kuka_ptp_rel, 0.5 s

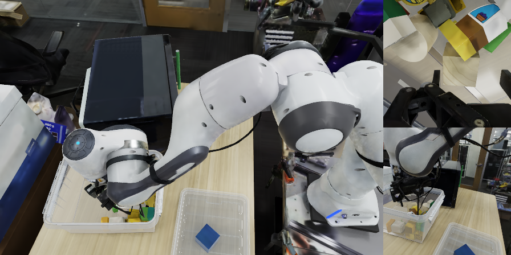R joints 13 39 -1 -90 -15 133 53, 712 104 80, 10 -20 -97, 52 85 -12, 77. Camera 396 413 849, 11 -59 -80, -98 -18 0

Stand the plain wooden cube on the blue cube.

PTP_REL {A1 -0.21, A2 3.44, A3 -0.72, A4 1.38, A5 0.29, A6 2.18, A7 -0.46}
GRIP(75.9)
